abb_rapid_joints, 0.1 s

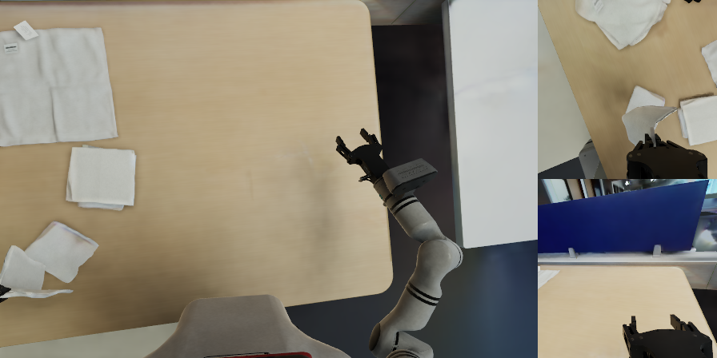R joints -5 115 -69 -100 -122 -62 138, 416 -288 166, 76 30 -57, 31 -95 -8, 64. L joints 19 -77 47 119 107 127 -249, 86 453 222, 0 0 -100, 96 -28 0, 9. Camera 305 8 855, 2 -13 -99, 0 -99 13
T_ROB_R: MoveAbsJ [-4.9,114.8,-69.4,-100.0,-121.6,-61.6,138.0], vmax, fine, tool0;
T_ROB_R: g_MoveTo 64.2;
T_ROB_L: MoveAbsJ [18.7,-77.3,46.7,118.8,107.2,126.7,-248.5], vmax, fine, tool0;
T_ROB_L: g_MoveTo 9.2;

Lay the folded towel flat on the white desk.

T_ROB_R: MoveAbsJ [-5.2,114.6,-70.9,-104.1,-121.7,-66.1,141.8], vmax, fine, tool0;
T_ROB_L: MoveAbsJ [11.9,-73.3,52.1,125.1,99.4,127.5,-262.9], vmax, fine, tool0;
T_ROB_L: g_MoveTo 0.0;
